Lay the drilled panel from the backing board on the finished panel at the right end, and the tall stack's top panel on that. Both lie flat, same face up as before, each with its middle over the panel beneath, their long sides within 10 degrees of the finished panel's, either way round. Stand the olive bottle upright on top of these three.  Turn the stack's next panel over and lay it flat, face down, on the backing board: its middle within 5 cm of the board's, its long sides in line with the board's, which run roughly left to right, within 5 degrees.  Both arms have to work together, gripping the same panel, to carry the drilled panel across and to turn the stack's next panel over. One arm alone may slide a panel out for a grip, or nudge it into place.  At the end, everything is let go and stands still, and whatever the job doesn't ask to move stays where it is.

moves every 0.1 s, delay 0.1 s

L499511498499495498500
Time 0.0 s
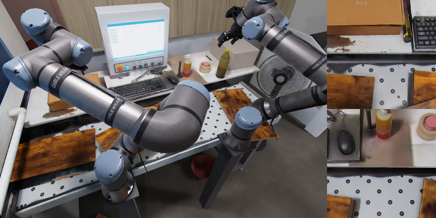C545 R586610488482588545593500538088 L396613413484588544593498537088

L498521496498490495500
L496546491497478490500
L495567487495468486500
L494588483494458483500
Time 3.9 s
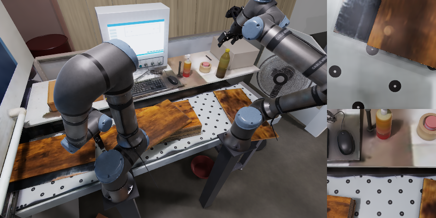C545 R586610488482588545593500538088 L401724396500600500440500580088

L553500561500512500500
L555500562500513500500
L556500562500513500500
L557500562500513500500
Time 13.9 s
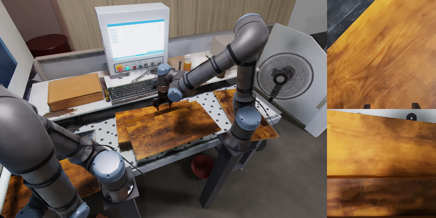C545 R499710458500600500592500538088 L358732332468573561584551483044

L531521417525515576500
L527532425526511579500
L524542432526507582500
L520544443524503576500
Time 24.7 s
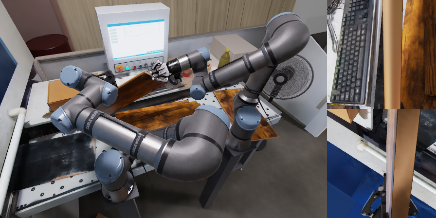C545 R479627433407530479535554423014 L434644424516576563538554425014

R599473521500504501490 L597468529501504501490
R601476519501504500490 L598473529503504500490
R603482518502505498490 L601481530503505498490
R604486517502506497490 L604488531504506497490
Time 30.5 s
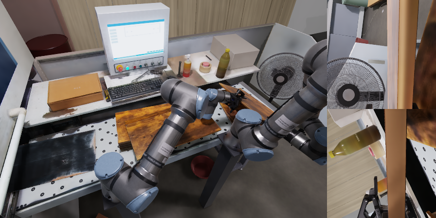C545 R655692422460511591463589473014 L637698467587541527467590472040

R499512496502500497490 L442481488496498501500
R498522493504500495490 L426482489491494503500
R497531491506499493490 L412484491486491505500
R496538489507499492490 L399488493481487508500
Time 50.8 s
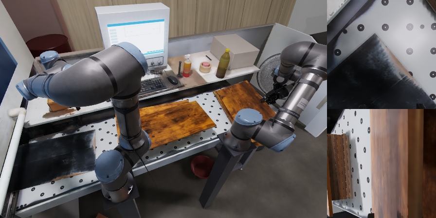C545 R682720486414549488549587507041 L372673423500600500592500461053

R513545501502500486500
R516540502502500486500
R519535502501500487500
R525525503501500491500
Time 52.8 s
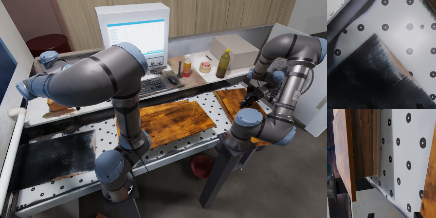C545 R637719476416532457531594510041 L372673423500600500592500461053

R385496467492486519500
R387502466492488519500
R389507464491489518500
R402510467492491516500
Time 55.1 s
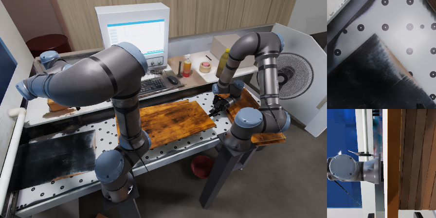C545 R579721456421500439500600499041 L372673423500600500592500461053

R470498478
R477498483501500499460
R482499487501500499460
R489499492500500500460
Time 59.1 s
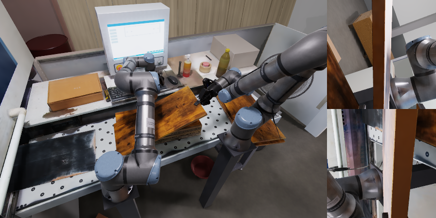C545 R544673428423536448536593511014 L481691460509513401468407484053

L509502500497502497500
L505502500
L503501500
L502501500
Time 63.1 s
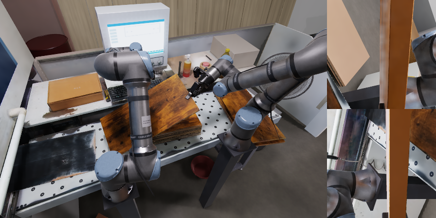C545 R529660429428547449524586546014 L466671442519540410475414456014

R421485501542480513490 L414442462542480513490
R418487502544480513490 L413447459544480514490
R415488502546480513490 L413452456546480514490
R414491504549481513490 L415461455549480514490
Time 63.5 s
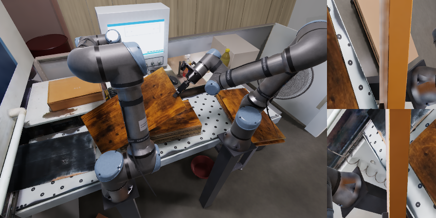C545 R510656429431557455505566575014 L445658433527570434493433426014

R413493505551481512490 L417469455550480513490
R414495507553481511490 L420480456552481512490
R416497508554482510490 L423489458553482511490
R419498508553483509490 L428498461553483511490
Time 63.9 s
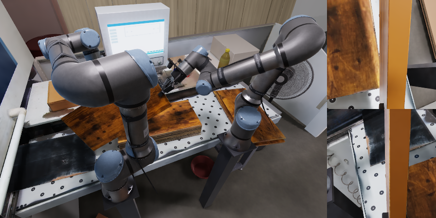C545 R489654430431566470486529595014 L425650423527592473513469406014

R422500508552484508490 L431505464552484510490
R426502508550484507490 L436513467550484510490
R429504507548485507490 L440519470548485509490
R432507506546485506490 L443526472545485509490
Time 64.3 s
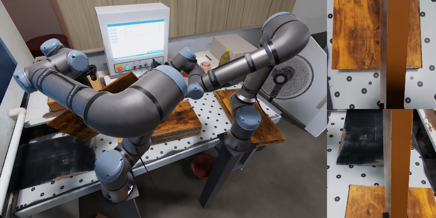C545 R470654432429569490472486595014 L409651414521596518528512405014

R433509504544485505490 L445531473543485508490
R432513502543485505490 L445538472542484507490
R430516499541484505490 L445544470541483507490
R425522495539482506490 L442550466539481507490
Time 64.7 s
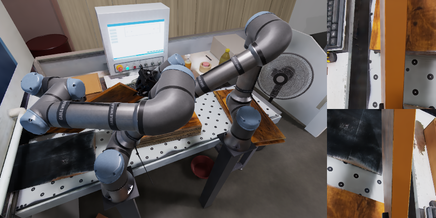C545 R454657433426567506462451579014 L395658407512584554537546419014

R420528491538480506490 L439554461538479508490
R414535487535479508490 L435556456535477510490
R409540484532478509490 L432558452532476511490
R406545482527478511490 L430557450527476512490
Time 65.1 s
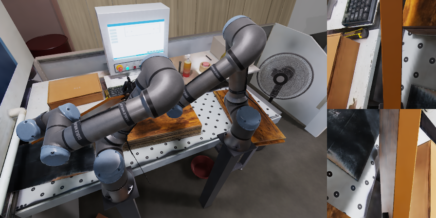C545 R435663432421559513455428553014 L381672398497563578545570445014

R404548481524478512490 L429555448523476513490
R403551480519478512490 L430552448518477514490
R403552480516478513490 L430549448515477514490
R404552480511479512490 L432545449511478513490
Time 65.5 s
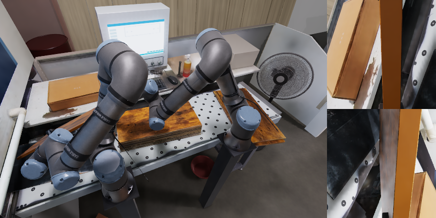C545 R412674427413549509455415528014 L364685386476545586545584469014

R405551480508480512490 L433542450508479512490
R412547482505482510490 L439536455505481510490
R420542484503483509490 L445531459503483509490
R439533488502487506490 L459523469502487506490
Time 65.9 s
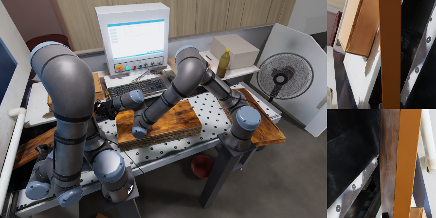C545 R389685422408540497460410515014 L348696374457535583541590483014

R455524492501491504490 L470516477501490505490
R472516495501494502490 L481509486500494503490
R484510498501497501490 L489505491500496502490
R492506500 L494502495
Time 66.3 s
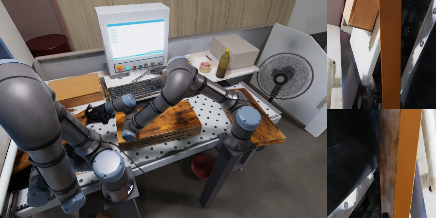C545 R377691419407536489463408510014 L340700368448532579538592488014

R496504501 L497500497
R498502501 L498500499
R499502501
R500502501
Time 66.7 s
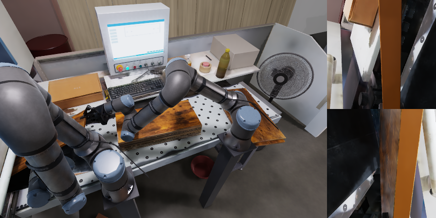C545 R375692419407536488463408510014 L339701367447532578538592488014

hold
hold
hold
hold
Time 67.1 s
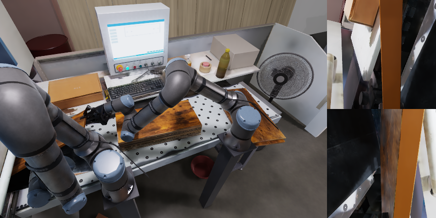C545 R375693419407536488463408509014 L338701367447532578538592488014

R500500501500500500526
R501500501500500500526
R501500501500500500526
R501499501500500500526
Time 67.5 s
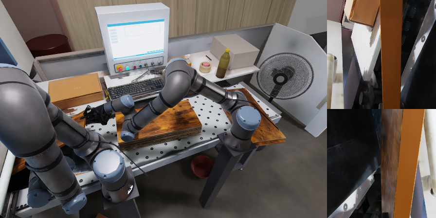C545 R375693419407536488463408509018 L338701367447532578538592489014

R505498500499500500517
R509496500
R521491501
R531484503 L500501499
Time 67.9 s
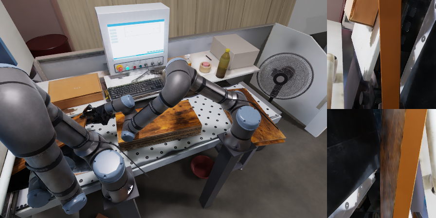C545 R376693420408536488463408509040 L338701367447532578538592489014

R545480509498501499500 L499506497498502503490
R555477514497502498500 L497511496496503506490
R565476529493505494500 L495520492492505510490
R572476541489508491500 L493528490489507514490
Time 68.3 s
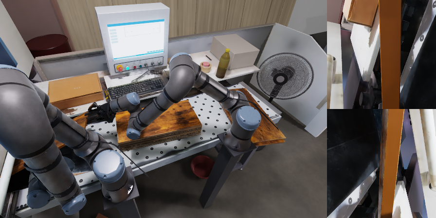C545 R386690422408537489462408511040 L338702366447532579536592487014

R578477556484513486500 L491535488487508517490
R582478566481516483500 L490539488486509519490
R586478573479518482500 L489540491488508517490
R588479576477520481500 L489539494490507515490
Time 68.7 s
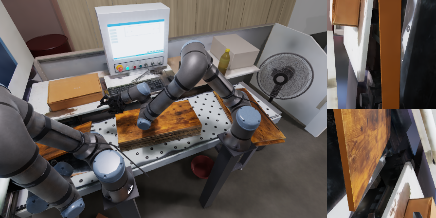C545 R403684434411545492454415525040 L336709364448533579522594475014

R591479577477521481500 L490535499493505510490
R592480577477522481500 L491532503496503507490
R593480576478523482500 L492525505498502504490
R594480575478524482500 L494518505
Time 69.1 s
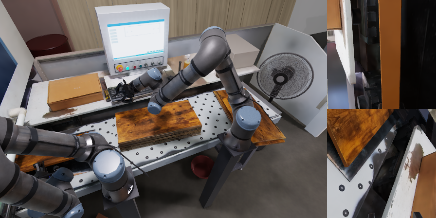C545 R425680453419558497448429548040 L334718363448533579512594468014

R595480573479525483522 L496512504500500501526
R595480572479526483522 L498507503500500500526
R596480571480526484522 L500508501498500499526
R597480570480527484522 L501510499496500498526
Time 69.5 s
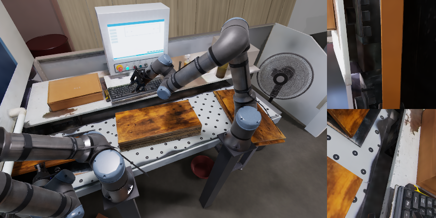C545 R447675471428570502451447569046 L332722363448533579510594467016

R598479569481527485509 L501519497491500497522
R599479568482528485500 L502527496488500496507
R600479567482528486500 L502533494485500495500
R600478566483528486500 L503536493483500495500
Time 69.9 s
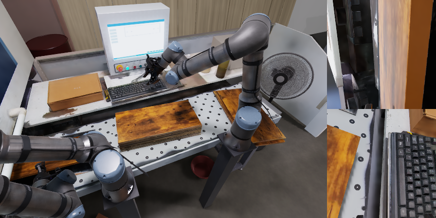C545 R470671489439579505463465586061 L332725363449539577512592462040

R600477565484529487500 L503536492483500495500
R601477564484529487500 L504534491483500495500
R601476562485530487500 L505530487485500495500
R602476561485530487500 L506526484487500496500
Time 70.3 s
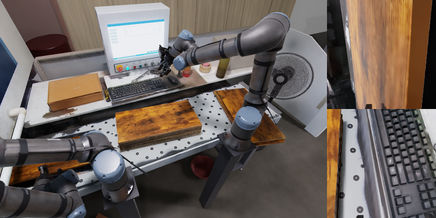C545 R494666505450586507481481596061 L333734361451551571515585449040

R603476560486530487500 L507518480491500497500
R603476559487530488500 L509512476494500498500
R604476558487531488500 L511500480496500498500
R604476558488531489500 L514490485
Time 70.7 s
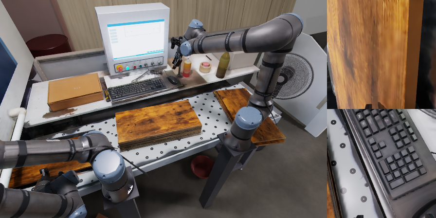C545 R518661520462592507505494600061 L334739356452558566517580442040

R605476557488531489500 L516476500
R606477556488531489500 L518465512
R606477555489531489500 L517464518
R606477554490531489500 L515467519
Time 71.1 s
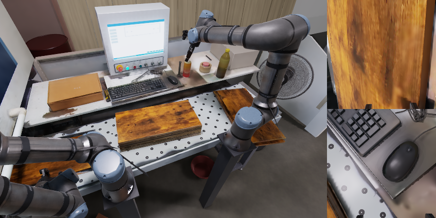C545 R543655534473596506530502595061 L338734355453559565518579441040

R607477553490531490500 L512477515
R607477552491532490500 L508486510
R608478551492532491500 L505493506
R608478550492532491500 L503497504
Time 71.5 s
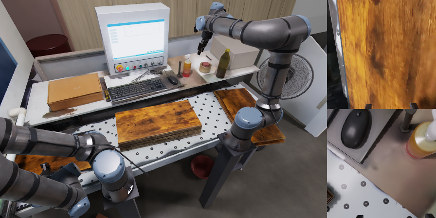C545 R566651546482598505551505586061 L340728358453560565518579441040

R608478550493532491500 L502499502
R609478549494532491500 L502499502
R609479548495532492500 L501500501
R609479547496532492500
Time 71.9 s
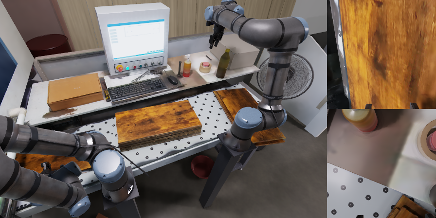C545 R595645560491600502574505567061 L341727359453560565518579441040

R600481542497529493500
R590483537498526494500
R567488527498520495500
R548492519499514497500
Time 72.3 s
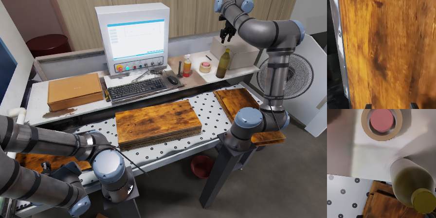C545 R619640571498600500589502546061 L341727359453560565518579441040

R529495511499509498500
R516497506500505499500
R508498503
R503499501
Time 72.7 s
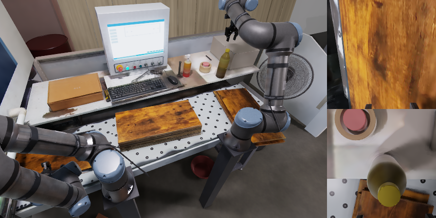C545 R628639574500600500592500538061 L341727359453560565518579441040

hold
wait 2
R500507500
R499515500
R499530500
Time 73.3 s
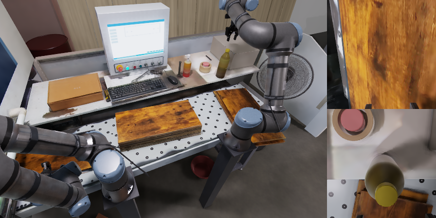C545 R628639574500600500593500537061 L341727359453560565518579441040

R498542499
R498548499
R498551498
R498547499
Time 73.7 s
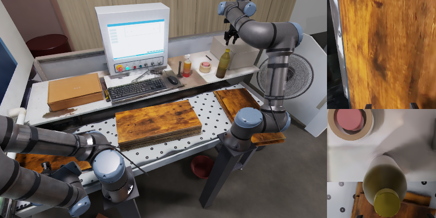C545 R628648575500600500593500537061 L341727359453560565518579441040

R498542499
R499532499500500500460
R499524499500500500460
R499515499500500500460
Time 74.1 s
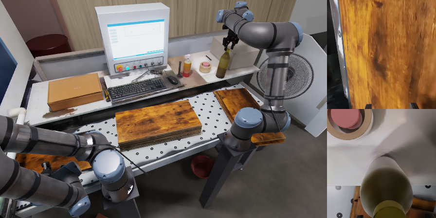C545 R628658574500600500593500537061 L341727359453560565518579441040

R499510499
R499506499500500500460
R499504499499500500464
R499501498499500500464
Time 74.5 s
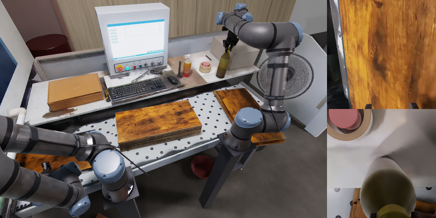C545 R628660575500600501593500537036 L341727359453560565518579441040

R499499498499500500464
R499493498
R499487499
R499484500
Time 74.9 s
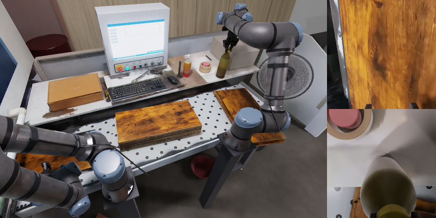C545 R628660574500600500593500537036 L341727359453560565518579441040

R499483501
R499487501
R499491500
R499494500
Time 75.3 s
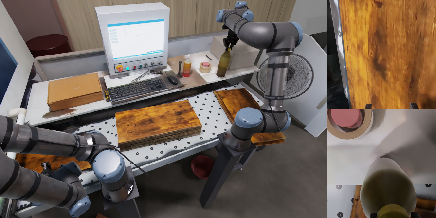C545 R628657574500600500593500537036 L341727359453560565518579441040

R499496500
R499497500
R499497500
R499497500
R499497500
R499497500
hold
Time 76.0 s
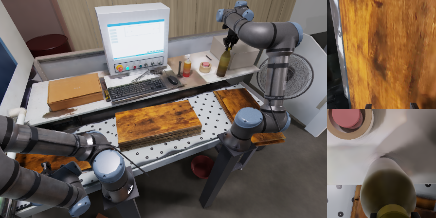C545 R628656574500600500593500537036 L341727359453560565518579441040

hold
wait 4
R504501492
R507501485
R514500467
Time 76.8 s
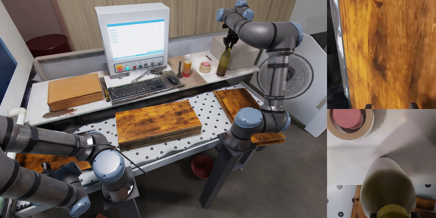C545 R628656574500600500593500537036 L341727359453560565518579441040

R520500452
R526500437
R530501426
R532505417
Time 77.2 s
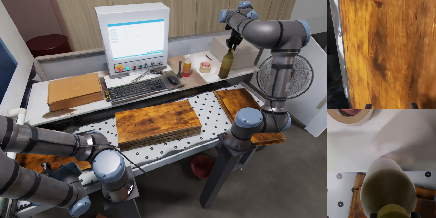C545 R632655564500600500593500537036 L341727359453560565518579441040

R533509412
R533514408
R533517406
R533520404
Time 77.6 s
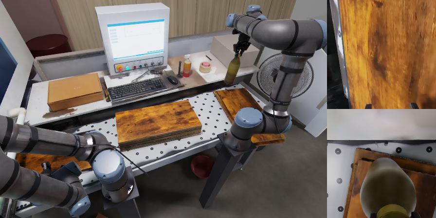C545 R639656546500600500593500537036 L341727359453560565518579441040

R533521403
R533522403
R533522404
R532524409
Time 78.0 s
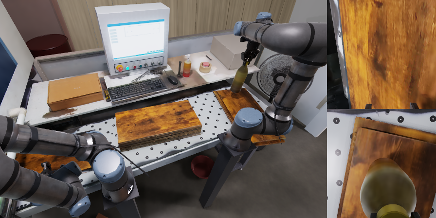C545 R648661521500600500593500537036 L341727359453560565518579441040

R531526414
R528529423
R526531431
R521532445
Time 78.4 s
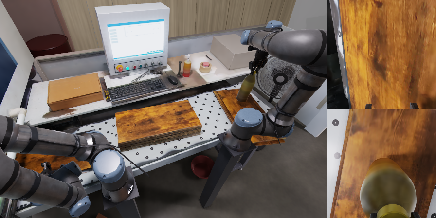C545 R655667500500600500593500537036 L341727359453560565518579441040

R516531456
R511529471
R506527482
R504523490
